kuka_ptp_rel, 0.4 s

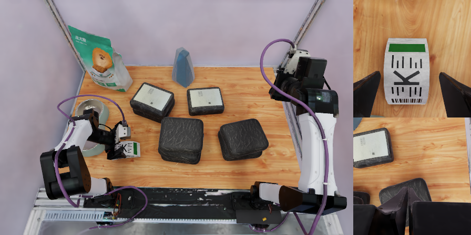R joints -5 73 96 -61 -5 5, 317 -317 340, 79 1 -62, -7 -99 -11, 0. L joints 13 80 47 -62 45 97, 211 255 71, 8 -70 -71, -99 -14 2, 85. Camera -156 6 947, 51 2 -86, 2 -100 -1

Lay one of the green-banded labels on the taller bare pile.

L: PTP_REL {A1 -0.11, A2 1.35, A3 -0.79, A4 1.24, A5 -0.15, A6 0.67}
L: GRIP(84.6)
